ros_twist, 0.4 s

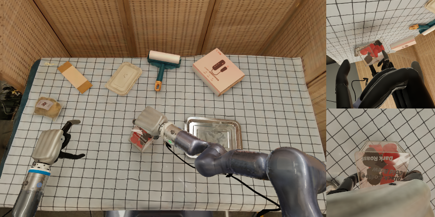R 425 53 119, -16 18 -97, 62 78 4, 68, tips -2 86 131, -8 142 144, -23 81 103, -33 82 79, -50 83 72. L 371 287 177, 35 -76 -55, 93 22 29, 101, tips 23 65 141, 30 154 143, 35 78 87, 45 82 71, 57 84 57. Camera 223 -8 857, 37 0 -93, 3 -100 1

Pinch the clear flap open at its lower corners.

right_twist: {linear: {x: 0.008, y: -0.044, z: 0.004}, angular: {x: 0.05, y: 0.05, z: -0.35}}
right_gripper: {position: 0.022}
right_thumb: {thumb_x: 0.000, thumb_y: 0.000, thumb_z: 0.000}
right_index: {index_x: 0.000, index_y: 0.000, index_z: 0.000}
right_middle: {middle_x: 0.000, middle_y: 0.000, middle_z: 0.000}
right_ring: {ring_x: 0.000, ring_y: 0.000, ring_z: 0.000}
right_little: {little_x: 0.000, little_y: 0.000, little_z: 0.000}
left_twist: {linear: {x: 0.035, y: -0.110, z: -0.013}, angular: {x: -0.22, y: 0.11, z: -0.11}}
left_gripper: {position: 0.098}
left_thumb: {thumb_x: 0.000, thumb_y: 0.000, thumb_z: 0.000}
left_index: {index_x: 0.000, index_y: 0.000, index_z: 0.000}
left_middle: {middle_x: 0.000, middle_y: 0.000, middle_z: 0.000}
left_ring: {ring_x: 0.000, ring_y: 0.000, ring_z: 0.000}
left_little: {little_x: 0.000, little_y: 0.000, little_z: 0.000}
